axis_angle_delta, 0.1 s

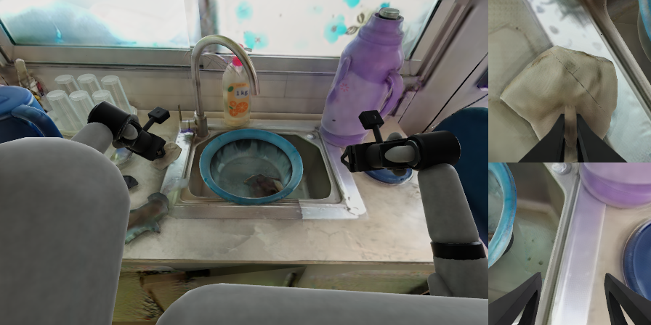R 548 -228 266, 65 17 -74, 24 -97 -1, 55. L 579 324 213, 44 -23 -87, -46 -89 0, 9. Base. Camera 65 61 725, 70 1 -72, 5 -100 3

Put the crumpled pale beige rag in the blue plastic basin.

right position: 0.0 0.0 0.0; rotation: 0.76 0.46 0.46 0.1; gripper: 5.5
left position: 0.1 -0.2 0.2; rotation: -0.14 -0.62 -0.77 0.4; gripper: 0.0
base: 0.0 0.0 0.0
